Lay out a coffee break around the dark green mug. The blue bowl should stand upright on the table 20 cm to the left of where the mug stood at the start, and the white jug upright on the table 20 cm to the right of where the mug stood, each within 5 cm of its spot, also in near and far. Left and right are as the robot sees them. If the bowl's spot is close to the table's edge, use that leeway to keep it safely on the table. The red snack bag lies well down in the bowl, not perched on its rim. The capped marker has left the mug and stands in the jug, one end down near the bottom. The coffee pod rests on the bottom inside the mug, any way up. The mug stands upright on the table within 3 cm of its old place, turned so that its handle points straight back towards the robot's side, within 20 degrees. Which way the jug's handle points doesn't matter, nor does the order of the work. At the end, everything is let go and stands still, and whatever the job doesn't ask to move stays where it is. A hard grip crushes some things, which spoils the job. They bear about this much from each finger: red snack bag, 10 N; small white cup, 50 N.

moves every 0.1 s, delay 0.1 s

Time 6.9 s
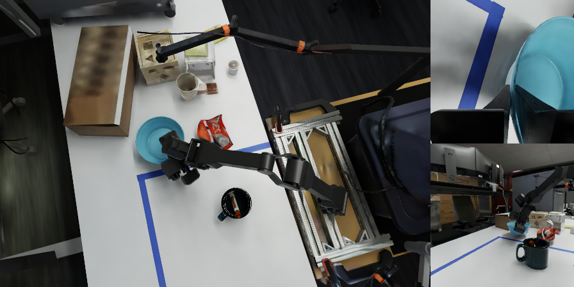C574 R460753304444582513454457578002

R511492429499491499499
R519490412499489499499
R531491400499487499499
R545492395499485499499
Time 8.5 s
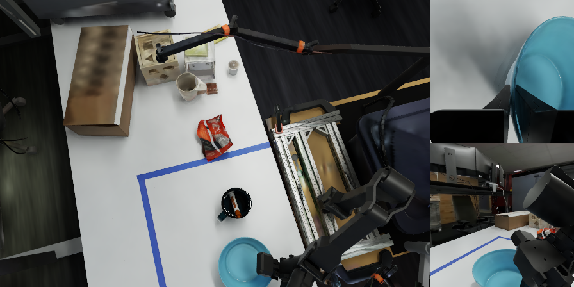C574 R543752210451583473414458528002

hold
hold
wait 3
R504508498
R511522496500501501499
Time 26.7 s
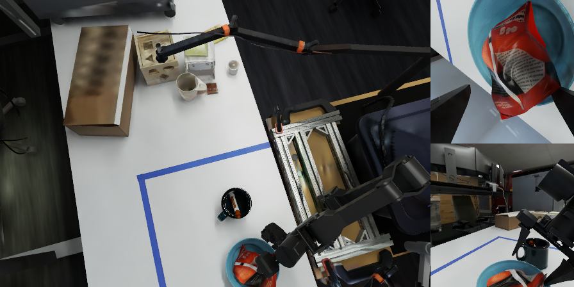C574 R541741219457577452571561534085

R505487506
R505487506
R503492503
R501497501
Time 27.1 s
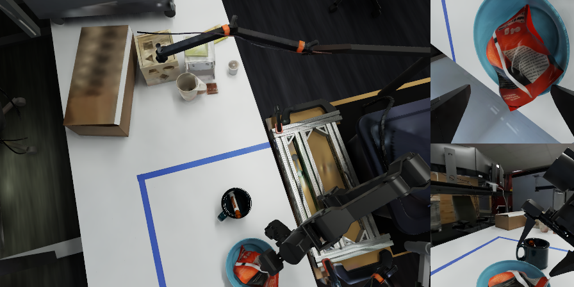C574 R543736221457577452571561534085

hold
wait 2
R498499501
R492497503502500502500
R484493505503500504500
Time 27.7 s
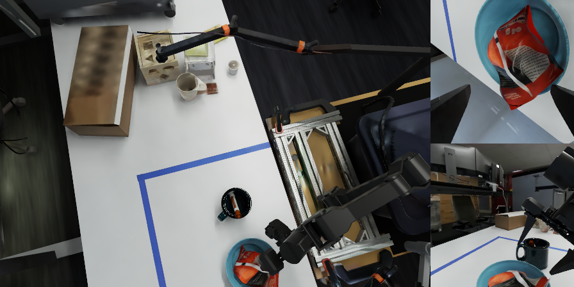C574 R542735221457577452571561534085

R476491507505500506500
R467489511507500508500
R459488516508500509500
R453487521510500510500
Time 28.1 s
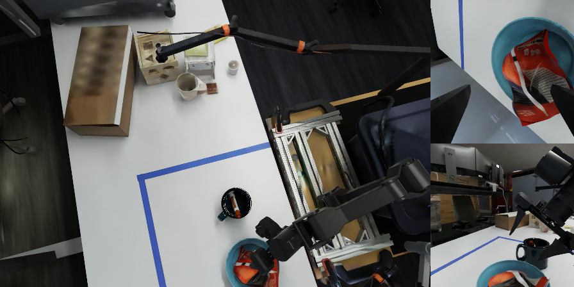C574 R532732224451576458566564539085

R448487527512500511500
R443487535514500511500
R440488543516500511500
R439489551518500510500
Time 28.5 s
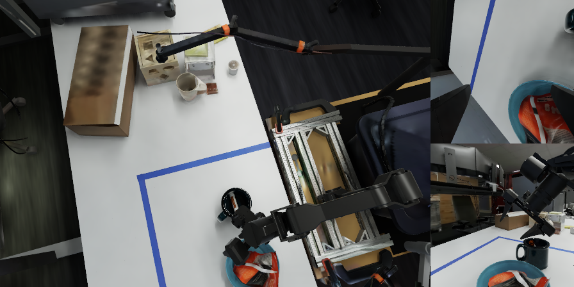C574 R510727236440574470556566551085

R439491560520501510500
R442494568521501508500
R446497577522501507500
R450499584522501505500
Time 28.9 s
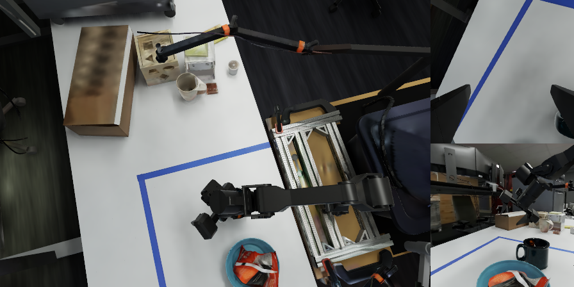C574 R486725261431572489548556568085

R457503590523502503500
R465506594523502502500
R474508596523502500500
R482510596522502498500
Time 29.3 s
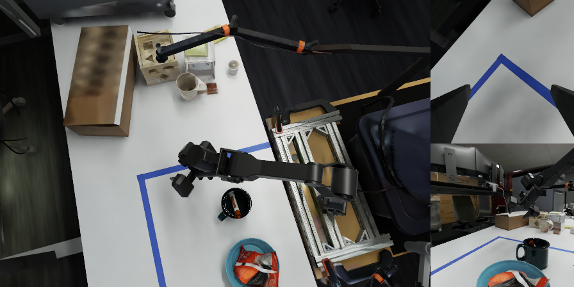C574 R470727297428569512547535581085

R490511595521503497500
R497512591520503496500
R504514586518503495500
R509514577516502494500
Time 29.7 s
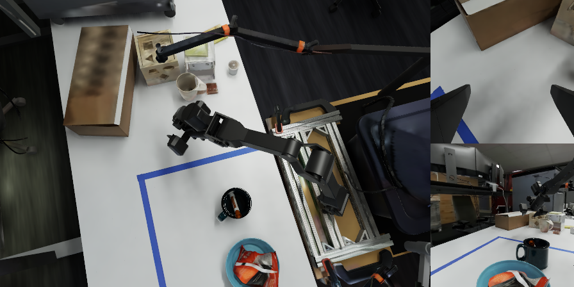C574 R467732334432566532550509586085

R512512568514502494500
R513511557511502495500
R512509545509502496500
R510507533506501496500
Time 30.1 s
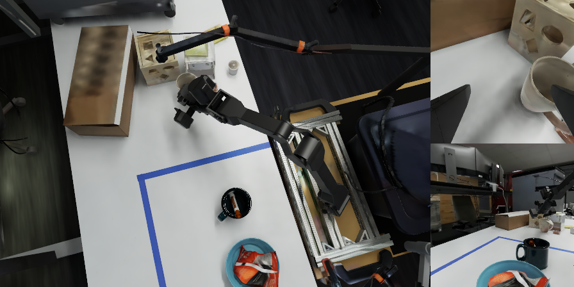C574 R471737360437564545551490585085

R506503519504500498500
R502502507
hold
hold
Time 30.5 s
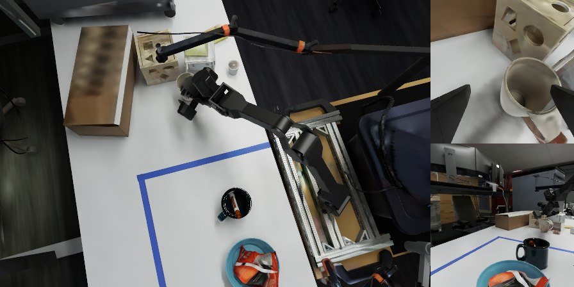C574 R473739367439563548551485584085

hold
hold
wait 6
R497504503500500500460
R492507505500500500460
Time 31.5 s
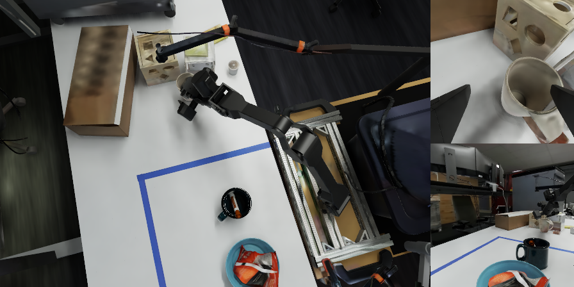C574 R473739367439563548551485585078

R490509506500500500461
R491507505500500500483
R492507505500500500505
R493506506
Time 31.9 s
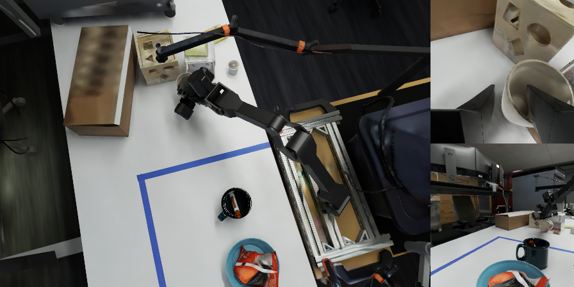C574 R470743369439563548551485585033

R493505505
R494505505
R496503503
R497502502500500500488
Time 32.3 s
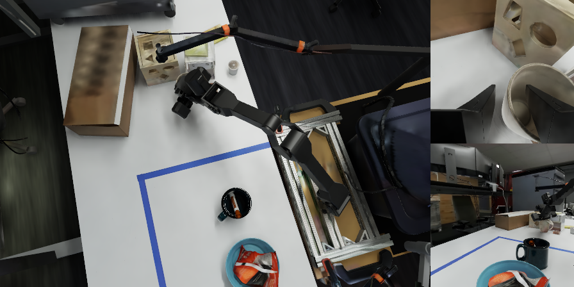C574 R468745371439563548551485585032

R497502503500500500488
R497501502500500500478
R499500501500500500485
R500500500500500500491
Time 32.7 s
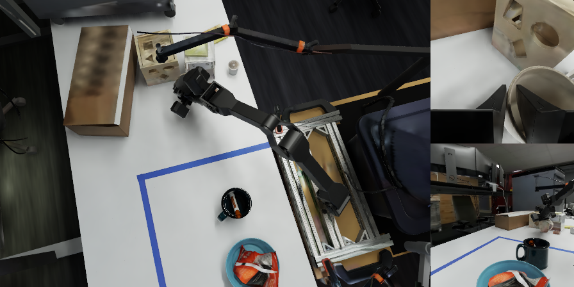C574 R466746372439563548551485585009

R500499500500500500493
R500500499500500500493
R500500500500500500493
R500494500
R500488500
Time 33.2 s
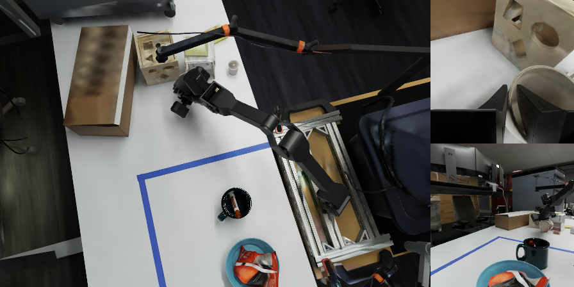C574 R467746372439563548551485585008

R501484500
R500481500
R499487499
R500493500
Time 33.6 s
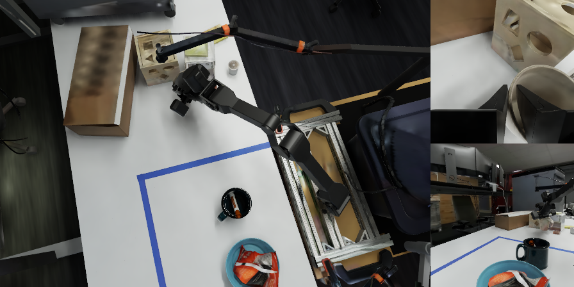C574 R467741371440564548551485585007

R500497500
hold
R500498501
hold
R499498500
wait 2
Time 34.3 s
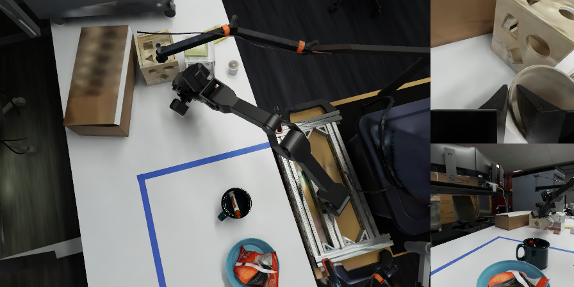C574 R467740372439564548551485585007

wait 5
R501500498
R500498492
R501497484500498500494
R500494475500496500494
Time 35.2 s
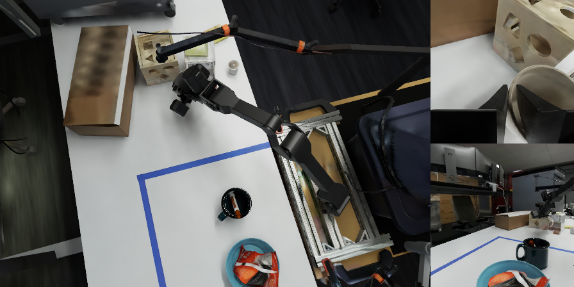C574 R467740370439564547551485585007

R502492468500496500494
R505492461500496500494
R508492456500495500494
R512494453500494500494
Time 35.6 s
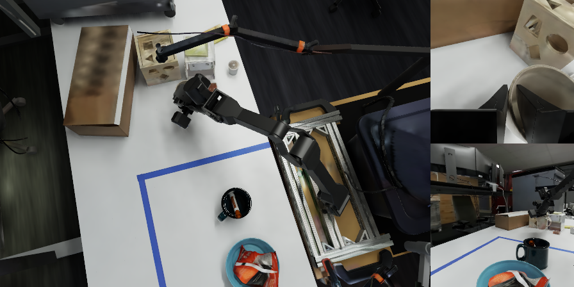C574 R468737356436564544546485588007

R516496450500494500494
R521498448500494500494
R524500448499494500494
R527502450500494500494
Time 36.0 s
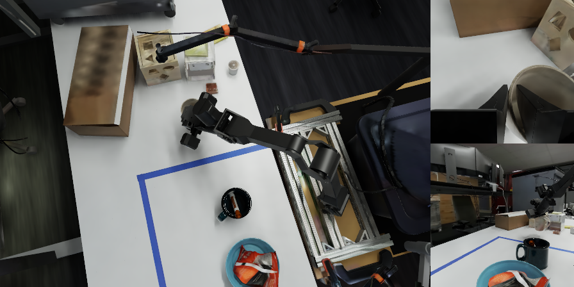C574 R475735336433564538538485591007

R529505453500494500494
R530507457500495500494
R528507462500495500494
R527508468500496500494
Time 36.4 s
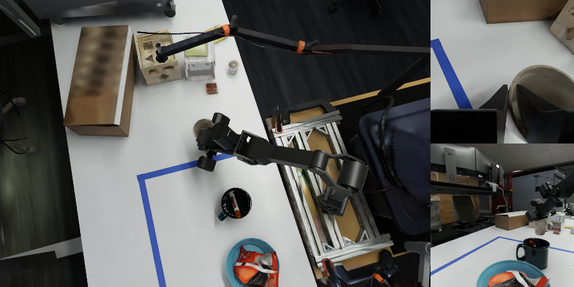C574 R487736318430564533531485594007

R523507474500496500494
R517506480
R510503489
R505502496
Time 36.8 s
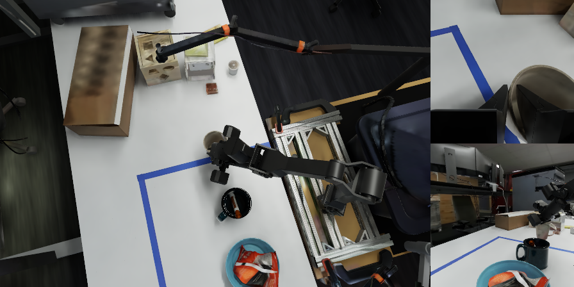C574 R495738308429564530527485595007

hold
hold
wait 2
R503508497
R509523492
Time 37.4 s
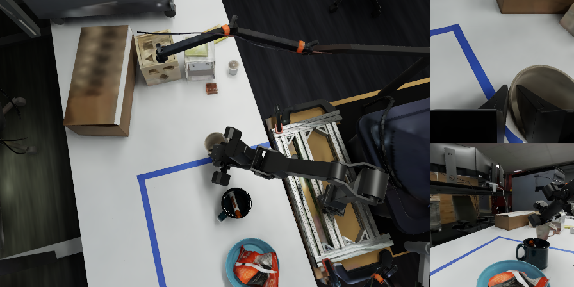C574 R496739308429563530527485595007

R512527491499500499494
R508516495
R502503499
hold
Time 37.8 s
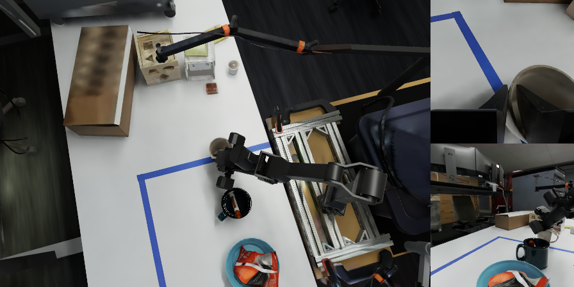C574 R499746305429564530527486595007

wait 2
R499500500500499500522
R500501500500500500522
R500500500501500500519
hold
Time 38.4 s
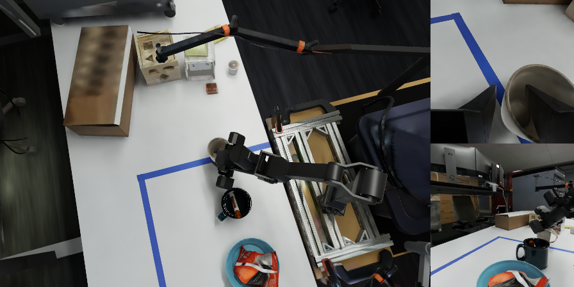C574 R499745305429563530527486595030

hold
hold
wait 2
R500494499
R499488498
